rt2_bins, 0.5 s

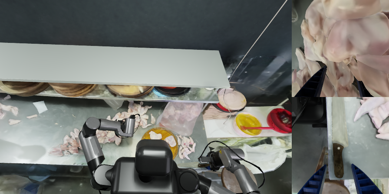R 137 -438 76, 1 18 -98, 100 1 1, 45. L 421 201 30, 40 32 -86, -44 -76 -48, 52. Camera -97 18 1280, 55 -1 -84, 2 -100 2

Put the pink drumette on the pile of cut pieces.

0 128 128 128 128 128 128 141 129 128 125 128 127 130 124
